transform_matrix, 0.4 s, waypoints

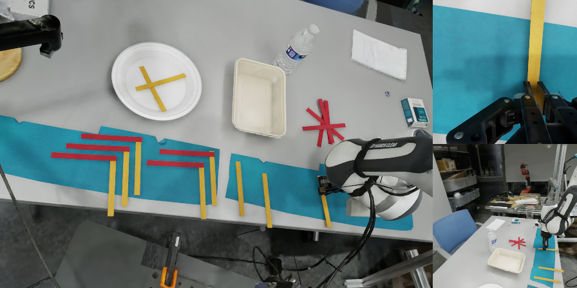R 481 -237 17, 0 0 -100, -34 94 0, 11. Camera 53 246 865, 45 -17 -88, 27 -91 31
matrix: -0.941 -0.338 -0.001 0.481 -0.338 0.941 0.004 -0.237 -0.001 0.004 -1.000 0.017; gripper: 0.011

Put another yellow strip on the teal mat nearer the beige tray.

matrix: -0.941 -0.338 -0.003 0.479 -0.338 0.941 0.004 -0.235 0.001 0.005 -1.000 0.018; gripper: 0.000
